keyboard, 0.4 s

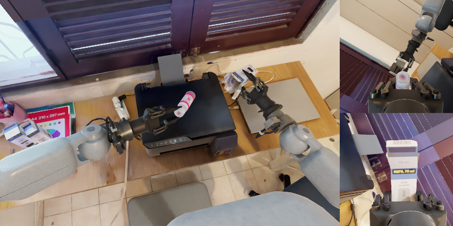R 280 703 500, -48 6 88, 34 -90 25, 50. L 32 646 316, 90 13 41, 12 84 -53, 33. Camera 985, 0 90 43, 100 0 0

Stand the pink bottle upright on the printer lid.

R> d95 f48 w9 k10 e15 j23 x3 L> a32 f4 w15 k26 q18 x11
